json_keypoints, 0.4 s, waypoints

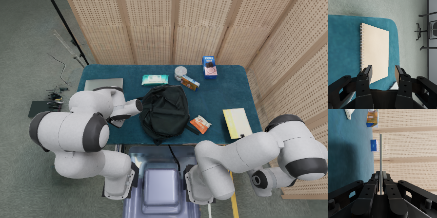R 232 -509 105, 98 18 -3, 4 -4 100, 5. L 306 382 131, -1 80 -60, 13 60 79, 42. Camera -128 -40 1134, 46 3 -89, 5 -100 -1
{"right": {"points": [113.6, -530.6, 108.0, 231.2, -508.8, 91.9, 232.1, -509.7, 117.2]}, "left": {"points": [306.8, 286.5, 203.9, 309.8, 400.6, 155.8, 301.8, 363.7, 107.1]}}

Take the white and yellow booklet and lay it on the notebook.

{"right": {"points": [246.2, -457.9, 181.1, 339.9, -384.1, 164.6, 341.8, -384.8, 184.9]}, "left": {"points": [306.8, 286.5, 203.7, 309.7, 400.6, 155.5, 301.6, 363.6, 106.9]}}
